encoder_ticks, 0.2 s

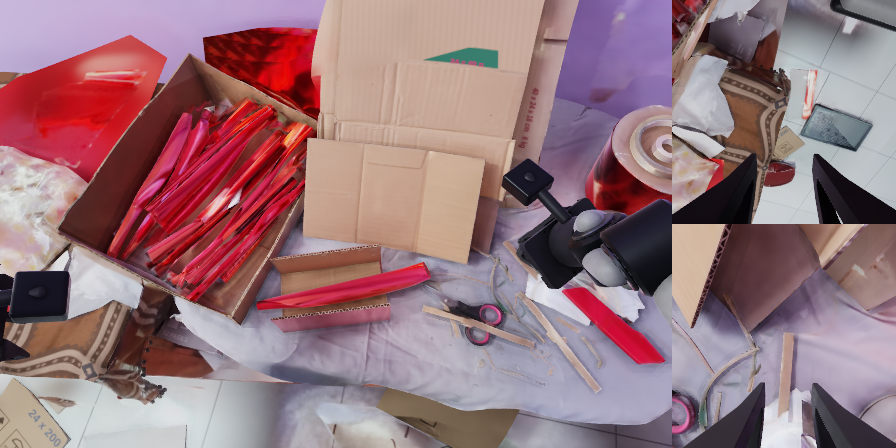R joints -24 31 -31 -92 10 62 -30, 521 -179 51, 29 22 -93, 64 -77 1, 29. L joints -54 94 -66 -116 6 25 -59, 336 396 202, 0 0 -100, -97 -24 0, 35. Camera 260 3 664, 42 13 -90, 8 -99 -10
1772,2404,1695,1001,2166,2749,1708,29,1432,3116,1301,725,2119,2327,1381,35

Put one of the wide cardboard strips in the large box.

1779,2393,1703,1012,2166,2745,1716,31,1432,3116,1301,725,2119,2327,1381,36
